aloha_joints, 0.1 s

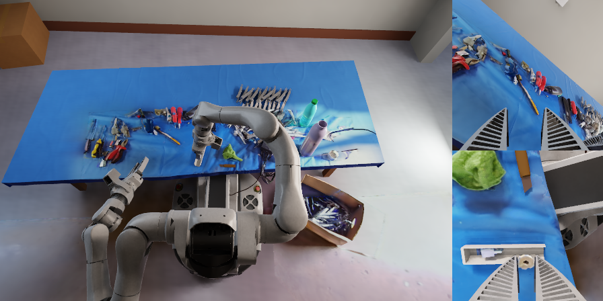R joints 25 0 -119 -80 -80 58 -14, 457 98 64, 3 13 -99, -98 20 0, 24. L joints 146 8 -55 -155 -100 42 15, 357 351 168, 89 -11 -45, 22 -74 63, 50. Camera -177 -26 1279, 48 -1 -88, 2 -100 2
[2.551, 0.147, -0.965, -2.700, -1.747, 0.735, 0.265, 0.42, 0.429, 0.001, -2.075, -1.399, -1.399, 1.011, -0.252, 0.20]

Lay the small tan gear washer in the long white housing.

[2.551, 0.147, -0.965, -2.700, -1.746, 0.735, 0.265, 0.43, 0.426, 0.001, -2.074, -1.398, -1.398, 1.010, -0.251, 0.11]
